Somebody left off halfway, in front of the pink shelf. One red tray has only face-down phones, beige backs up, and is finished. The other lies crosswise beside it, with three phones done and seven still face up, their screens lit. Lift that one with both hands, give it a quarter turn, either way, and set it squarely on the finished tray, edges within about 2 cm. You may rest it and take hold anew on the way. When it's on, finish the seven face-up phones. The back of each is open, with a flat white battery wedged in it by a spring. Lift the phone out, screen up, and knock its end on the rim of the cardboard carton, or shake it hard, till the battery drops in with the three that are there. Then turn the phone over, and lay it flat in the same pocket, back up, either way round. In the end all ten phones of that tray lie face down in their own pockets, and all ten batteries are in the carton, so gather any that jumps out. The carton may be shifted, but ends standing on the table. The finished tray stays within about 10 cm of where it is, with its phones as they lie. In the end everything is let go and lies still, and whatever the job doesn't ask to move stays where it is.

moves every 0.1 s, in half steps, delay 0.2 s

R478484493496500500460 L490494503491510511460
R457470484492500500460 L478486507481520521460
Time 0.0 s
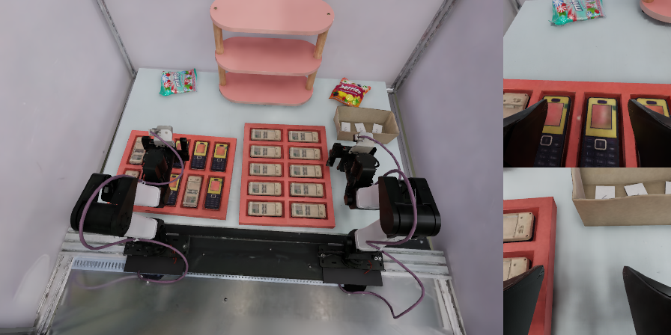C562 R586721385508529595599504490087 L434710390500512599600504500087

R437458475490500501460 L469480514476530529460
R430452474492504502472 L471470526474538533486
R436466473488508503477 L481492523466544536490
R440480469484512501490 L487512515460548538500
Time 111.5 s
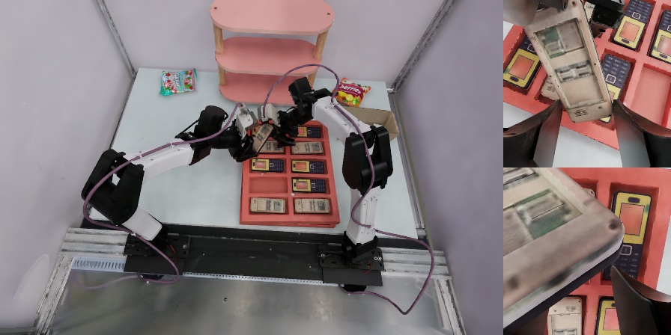C562 R525714393439579505494489599060 L506700376585543530536493407054

L501502486
L495504484
L483508475
L472514467
L457518452
L453516442498506498490
L463512450498506496490
L466508460
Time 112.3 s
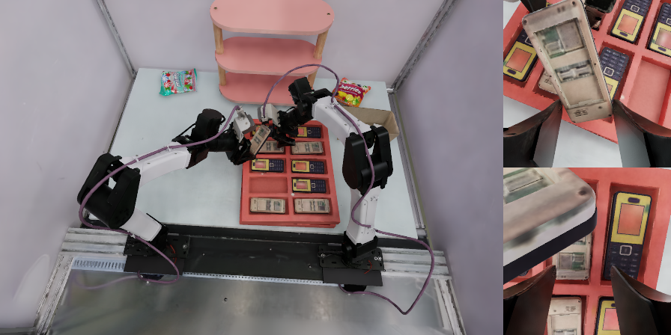C562 R524714393439579505494488599060 L502702371585544529535494406054

L470510466
L470514466
L474514467
L479516475494500502490
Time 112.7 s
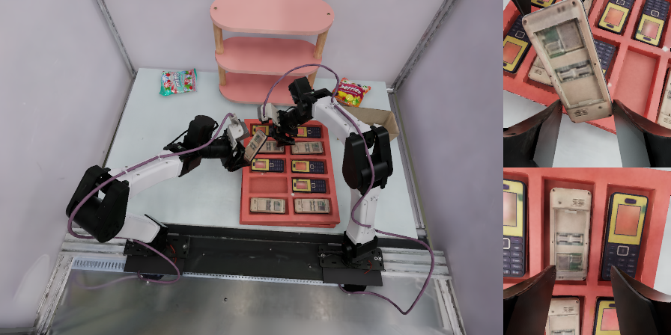C562 R524714394439579506494488599060 L499700367586542528533495406054

L481518475492500502490
L481520473492500502490
L480520469492500502490
L482518467494500502490
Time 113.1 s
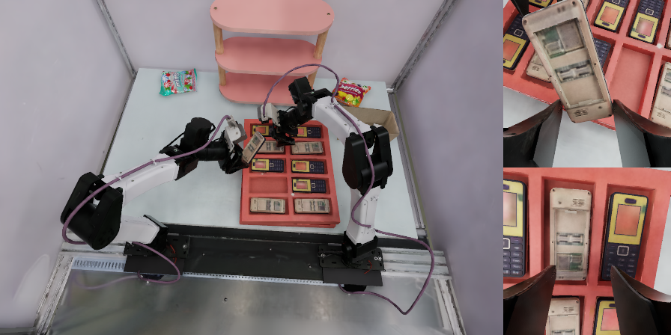C562 R524714394439579506494488599060 L498699365587541528533495406054

L485518473494500502490
L487522479492498502490
L489524485492498502490
L489526485492498502490
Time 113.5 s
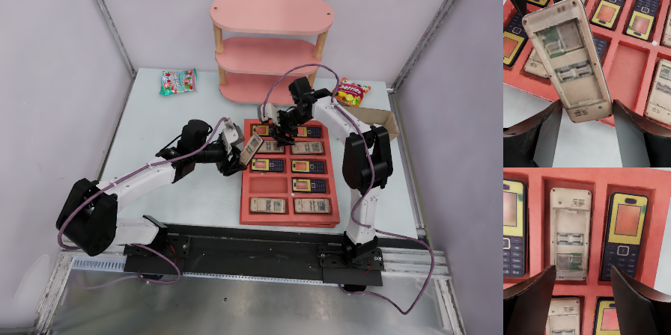C562 R524714393439579506494488599060 L497698363587541528533495406054

L489526487492498502490
L489524487492498502490
L491518488494498502490
L496508494
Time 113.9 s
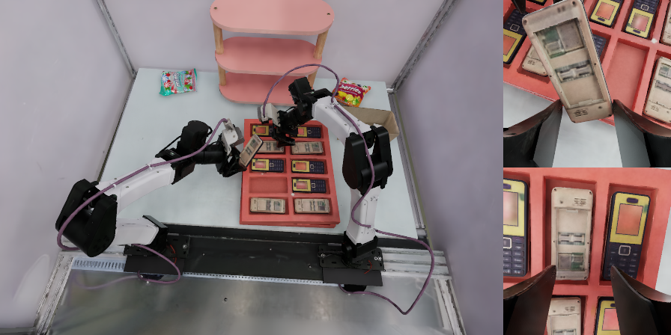C562 R525714393439579505494489599060 L496701362586542528533494406054

hold
hold
hold
hold
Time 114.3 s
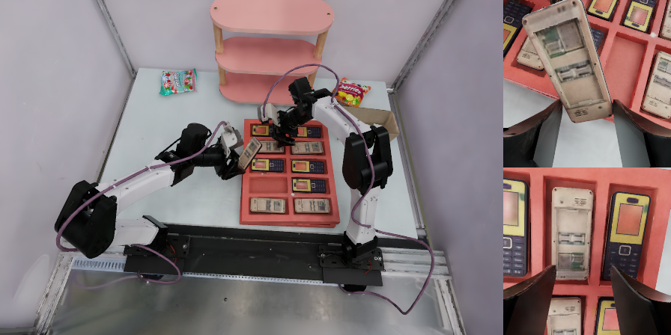C562 R525714393439579505494489599060 L495701361586543527533493406054

R493494512498502502500 L510504495503510512490
R485488525496504504500 L517506487505520526490
R478486537494506506500 L527506483508528536490
R476490541492508506500 L529500488512534541490
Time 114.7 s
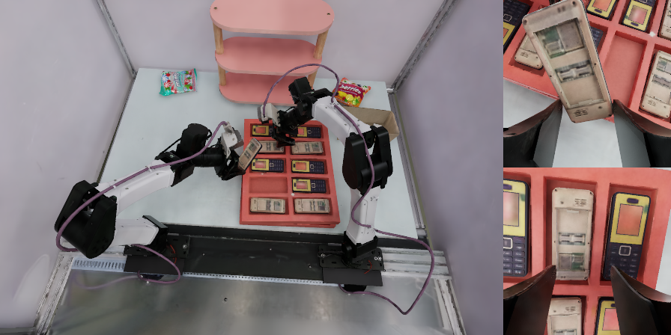C562 R524713394438578505494489599060 L496703359585546524531493405054

R478498535490508505500 L525504489514534543490
R478500533490508505500 L519512487515536547490
R478502533490508505500 L515518483513536549490
R476502533490508505500 L515518483513536549490
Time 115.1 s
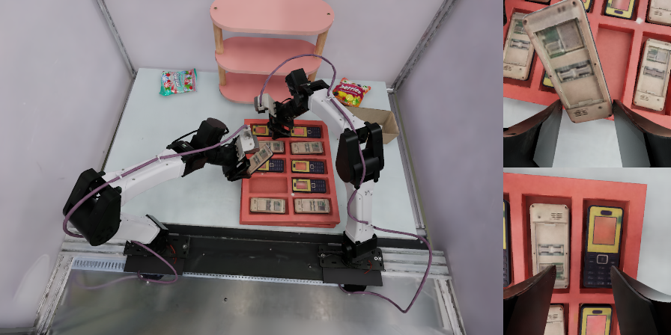C562 R520711401436577506498491600060 L502702356579560513515501401054

R474508533488508505500 L513518483513536549490
R474512531488508505500 L511518483515536549490
R481526517488506503500 L509520483513538549490
R490538501486504499500 L507520486513538549490
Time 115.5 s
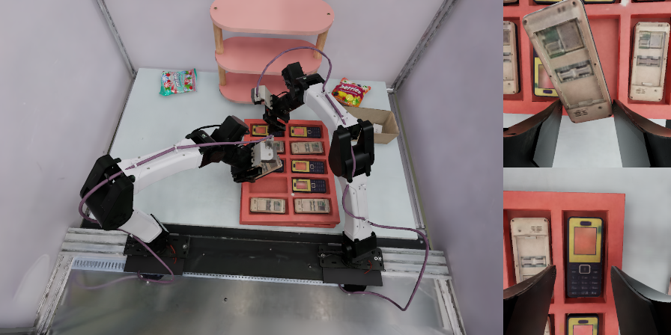C562 R516711408434575506502494600060 L507704353566575503497507400054

R494538492488502499500 L505522488513538551490
R494532494492500498500 L501526488513538551490
R494522496 L492520492510528538490
R494516496 L484522497504518528490
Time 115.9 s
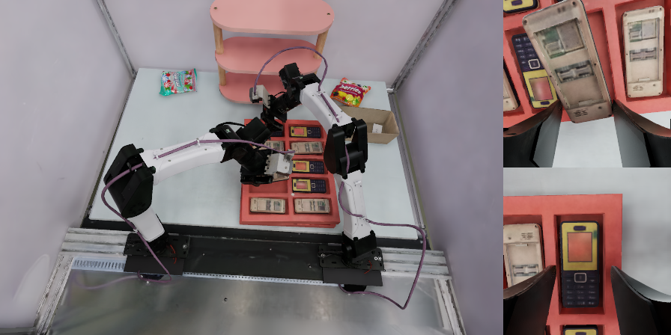C562 R516716409435575504505499600060 L512707350548588498477510403054

R494514498 L478518503501510520490
R494514498 L486518507499506514490
R494516498496500500500 L492518506499506512490
R494514498 L496512506499504510490
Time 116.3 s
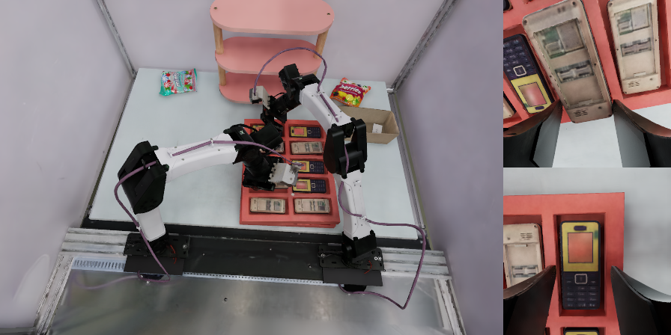C562 R516716409435576503505499600060 L511711348538592496470508405054

R494514498 L496510506498504508490
R496508498 L496512506498504508490
R494504498 L498508506498504508490
R496502500 L498506506498504506490
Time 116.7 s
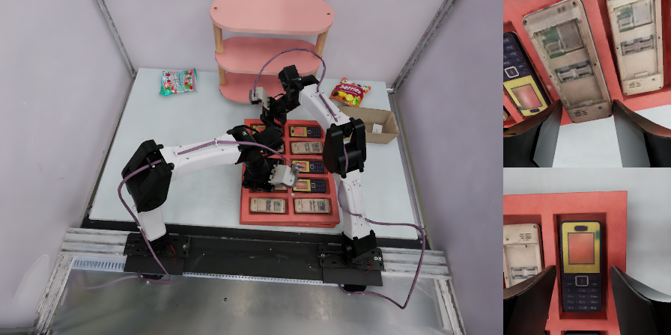C562 R516718408435576502505501600060 L510713348536593495470506405054

R496502500 L498504506498504506490
L498500506500504506490
L498500506500504504490
L498500506500504504490
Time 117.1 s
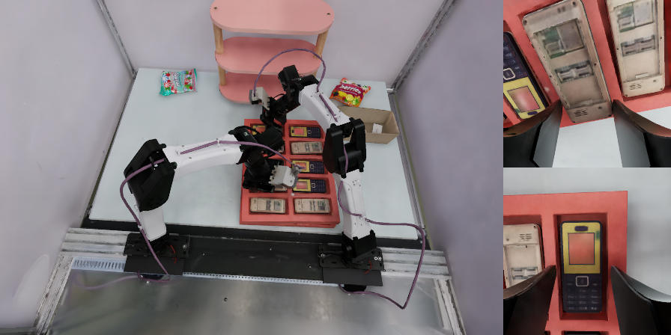C562 R516718408435576502505501600060 L510714348535594494470505405054

L498500504
L498498504
L498498504
L498500504
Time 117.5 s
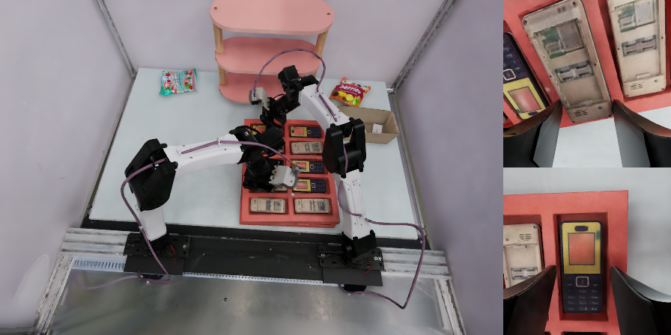C562 R516718408435576502505502600060 L510714349534594494469505405054

hold
L496500502
hold
hold
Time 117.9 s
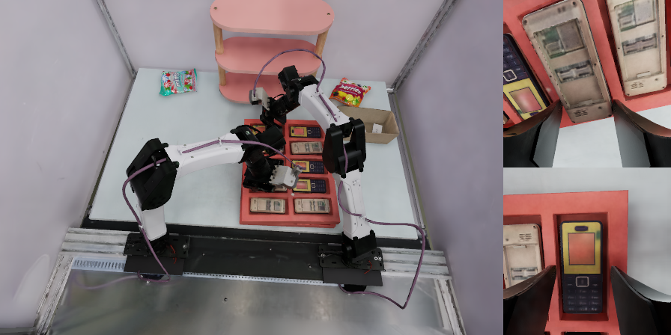C562 R516718408435576502505502600060 L510714349533594493467505406054

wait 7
R500506498 L504502504500496500490
R500512498496500498500 L508504508502490498490
R502526496494500498500 L508508508500490500490
R504540494490500497500 L508512506500492500490
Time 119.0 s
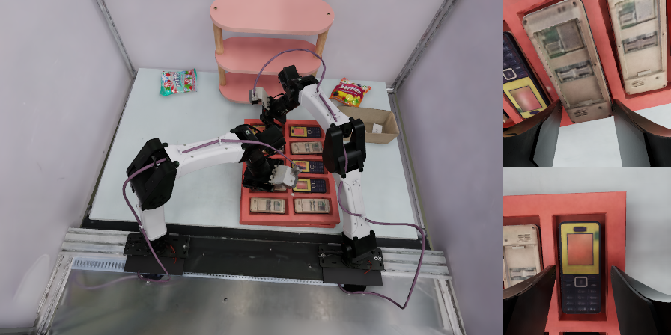C562 R515718409434575503505501600060 L510714349533594494468505405054

R505564486486500495500 L508516506498494500490
R505584484482500493500 L508516504
R507604484486500495514 L508514504498494500490
R507622486492498494500 L508514504
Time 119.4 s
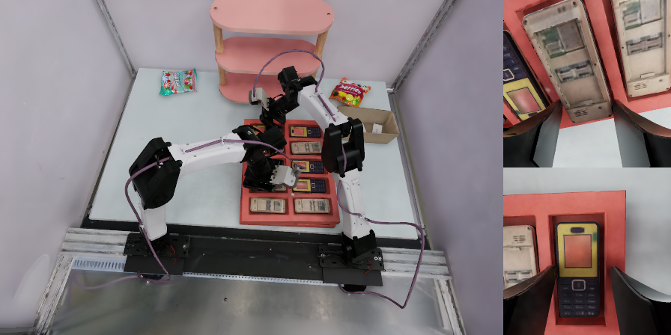C562 R515720409434575502505502600060 L510716350531595493469504405054

R507632490498498494496 L506514504
R506640500505498490488 L508512504500496500490
R506640498501498486491 L508508502
R505636488495498484500 L506506502
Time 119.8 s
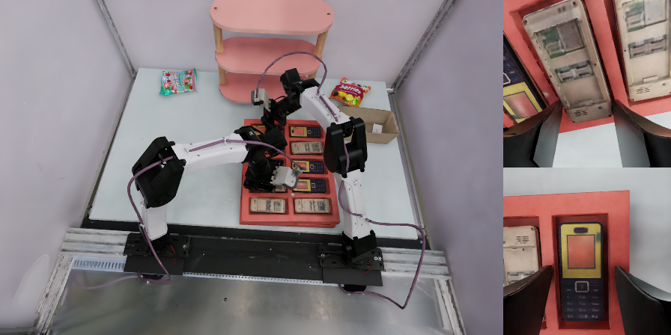C562 R515721409430571503506501600058 L510718350530595493469503405054

R505636488493498482460 L506504502500496498514
R505636488493498480460 L508502502500496498509
R505634486493498480460 L508502502500496498509
R505634488493498480460 L506502502
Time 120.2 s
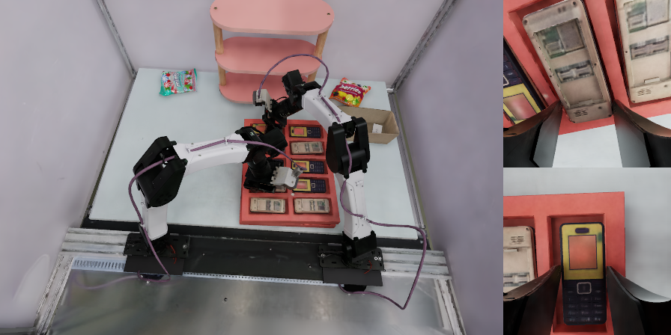C562 R515721409428570504506500600049 L510719350529595493470502405064

R505634488493498480460 L504502500
R505634488493498480490
R505634488493498478490
R505634488493498478490
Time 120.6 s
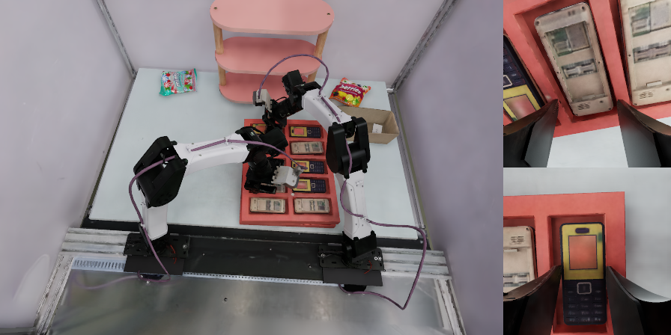C562 R515721409428570504506500600049 L511719350530595494471503404064

R505604488493498478490 L500490498502500498500
R505574488493498480490 L502476500504500494500
R505556488495498480490 L502468500506500492500
R503520488495498480490 L504440502509502483500
R503486490497498480490 L504414502515502477500
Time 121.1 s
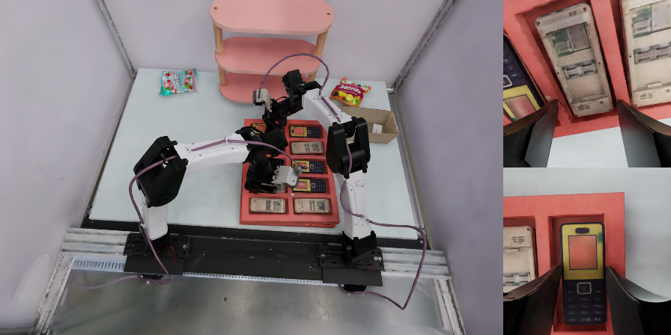C562 R515720409428570504505500600049 L511719350530595494472503404064

R503460490497498482490 L494414502505494474522
R508432492501498486490 L484432501493488474522
R509420489503498490490 L478460499481484479517
R541436488505496480490 L468480494469480480500
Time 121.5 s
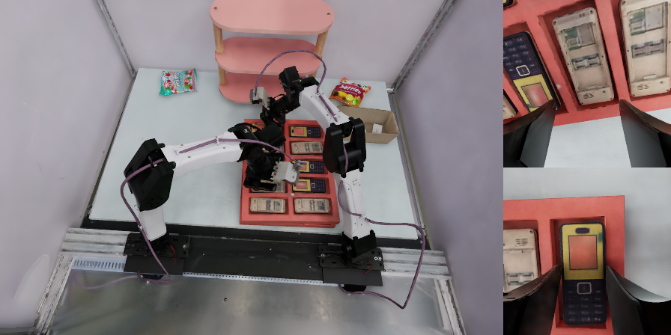C562 R514716410432573502505501600049 L511708351540592499474510404085

R573468478504496466490 L463486484461478478500
R599488477504496456490 L459480478455476474500
R611496476505494452490 L463470478452474471500
R621480485509494451490 L467466478452476471500
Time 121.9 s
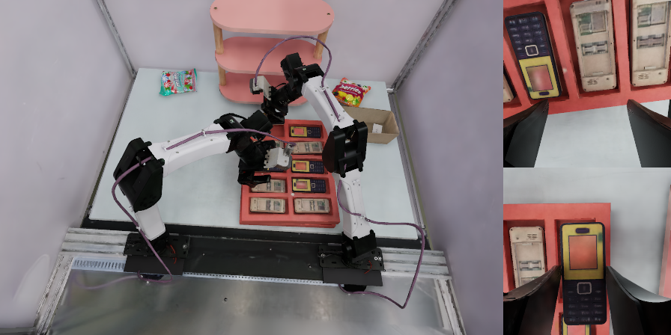C562 R518707409437577504503497600049 L506707355548588492488498401085

R628464495515494451490 L469468474450476471500
R626452497517494451490 L468468472448476471500
R624450493517492451490 L466466468446476471500
R624446491517492449490 L468462470446478469500
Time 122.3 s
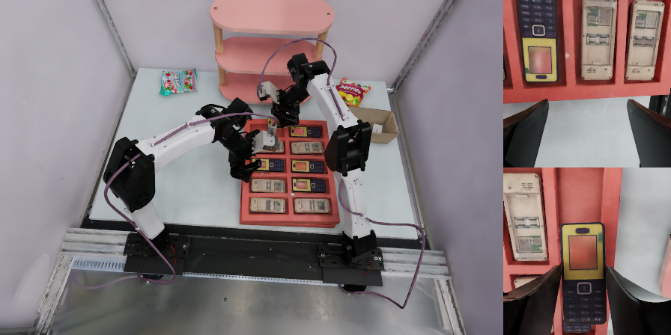C562 R532708409452588505500494600049 L501703357560578486503480402085

R624442491519492449490 L472458469446478469500
R626432495521492451490 L476454471446478469500
R628424497523492451490 L478452471446478469500
R630428497521492451490 L483450473446476469500
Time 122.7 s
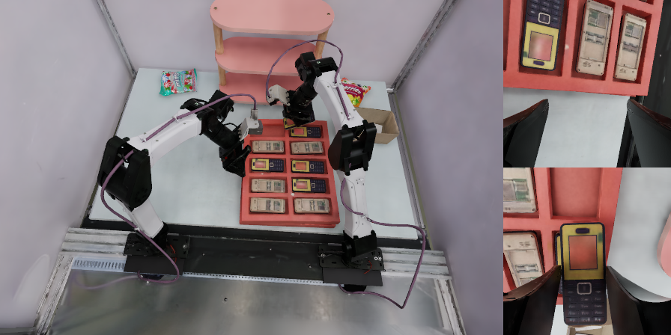C562 R545707410470595509495489599049 L496699360572567481514459410085

R630438495517492449490 L485450475444476467500
R630448495513492447490 L489446479444476467500
R628452495513492447490 L493442484448476465500
R600456491510494457490 L499452482462484472500
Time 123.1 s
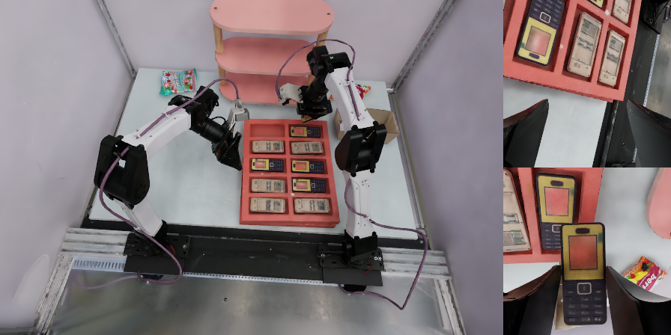C562 R560701413486598517489481598049 L493695361582554480522439424085

R594452493512494459490 L501456484464486472500
R584448503514494463490 L503454486469488474500
R582450504514494463490 L501454490471486474500
R572452502512496469490 L499460490479490477500
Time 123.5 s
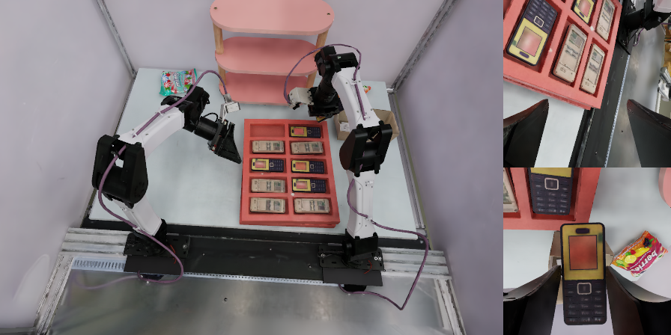C562 R570700414499598518484482597049 L492691362588543481524425439085

R566456500512498471490 L501462488481492479500
R560458501513498473490 L501464486483494481500
R556458501511498473490 L501468486485494481500
R554458501511498475490 L499470486487496483500
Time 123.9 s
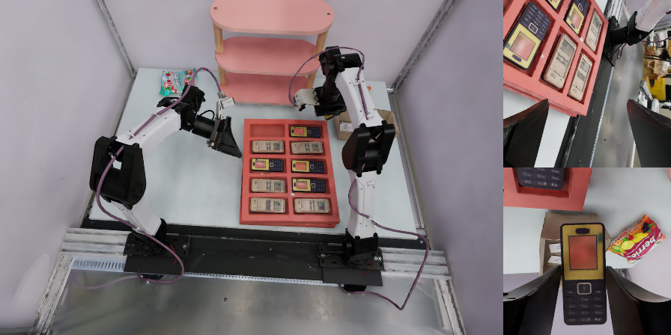C562 R576700416507598521480481596049 L493688364592536484524418448085

R552456501511498475490 L497470488489496483500
R552458501511500475490 L497472488489498483500
R550462499509500475490 L497474486489498485500
R550464497509500477490 L497476486489498485500
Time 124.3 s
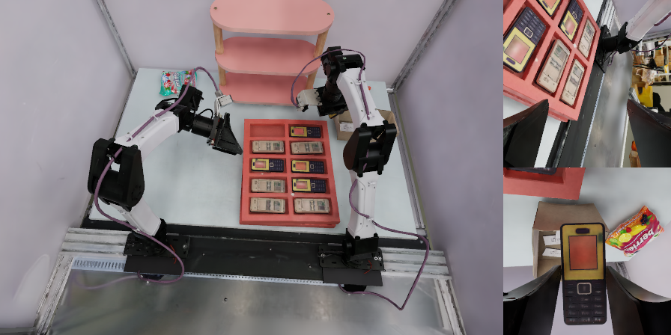C562 R579700418511596524478479595049 L493686365594532487523414454085

R546464494507500480490 L497476484493500486500
R542466490507500482490 L495480482495502488500
R536460490507502484490 L495480482499504490500
R531458488507502484490 L495484480499504490500
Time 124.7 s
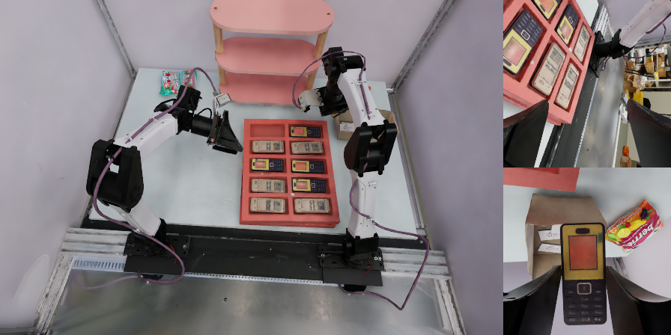C562 R582700419514596525477479595049 L493685366595529488522412458085

R531454488507502486490 L495484480499504490500
R531454488507502486490 L495486482500504492500
R527458489507502488490 L497490488502504494500
R522468491505502490490 L500498494
